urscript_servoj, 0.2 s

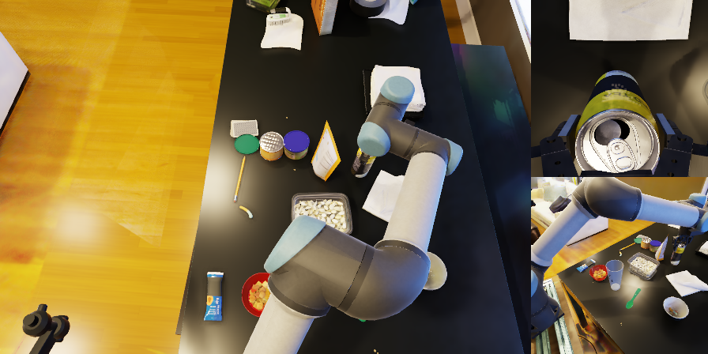R joints -208 -38 54 -105 -90 92, 775 -267 159, -1 1 -100, -87 50 1, 54. Camera 199 46 1116, 46 0 -89, 0 -100 0
servoj([-3.6375, -0.6670, 0.9386, -1.8319, -1.5728, 1.5984])
rq_move(93)

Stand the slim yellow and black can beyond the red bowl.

servoj([-3.6375, -0.6720, 0.9369, -1.8310, -1.5728, 1.5984])
